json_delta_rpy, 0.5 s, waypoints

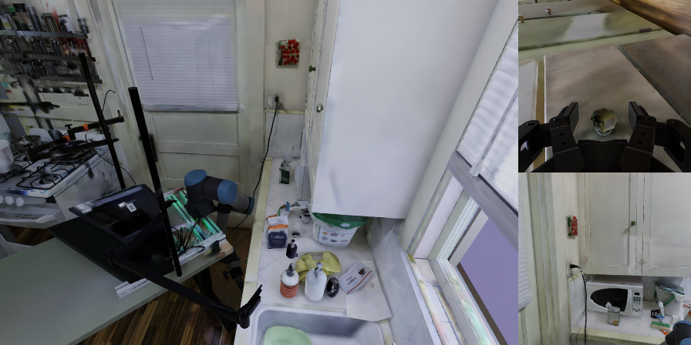R 48 -318 -468, -26 -93 -28, 23 22 -95, 55. Camera -435 -1085 1055, 50 64 -58, 79 -62 0

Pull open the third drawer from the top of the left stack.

{"arm": {"position": {"x": 8.9, "y": -7.0, "z": 0.9}, "rotation": {"roll": -0.8, "pitch": 0.2, "yaw": 1.8}, "grip": 0.17}}
